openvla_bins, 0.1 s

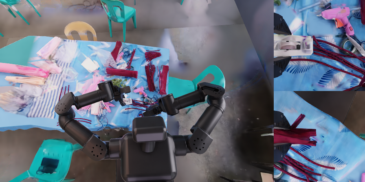R 95 188 1164, -27 33 91, -41 -89 20, 30. L -112 86 1200, 21 35 91, 16 91 -39, 51. Camera 1232, -1 -39 -92

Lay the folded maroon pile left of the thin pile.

128 121 130 127 127 127 0 125 135 125 128 128 128 21
